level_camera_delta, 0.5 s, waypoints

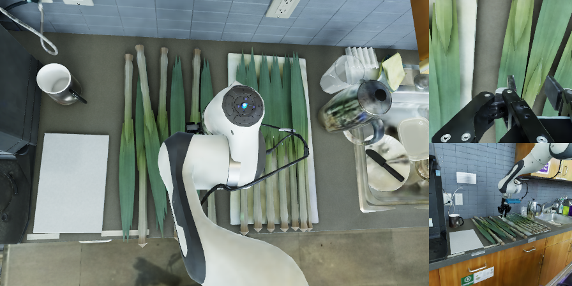R 93 780 179, -4 99 12, -99 -3 -13, 40. Camera 998, 14 97 18, 99 -14 0

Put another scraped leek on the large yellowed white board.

R340517524487495495505
